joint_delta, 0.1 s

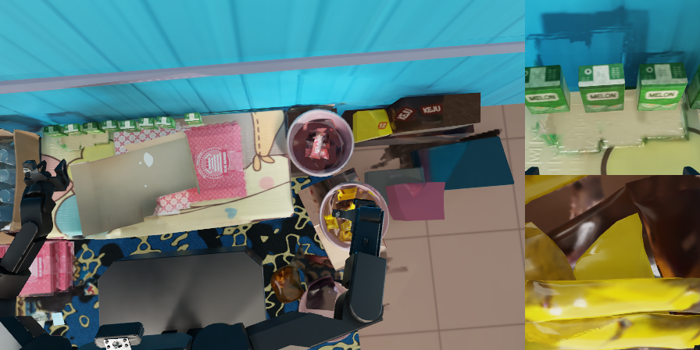R joints -42 73 63 -56 22 65 -21, 288 -649 65, 0 0 -100, 98 -20 0, 69. L joints 33 -50 -43 102 54 35 -40, 534 324 201, 82 0 -57, -1 -100 -1, 59. Camera 342 -328 1377, 9 0 -100, -8 -100 -1

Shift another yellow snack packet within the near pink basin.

R498496503502507498495531 L500500500500500500500501
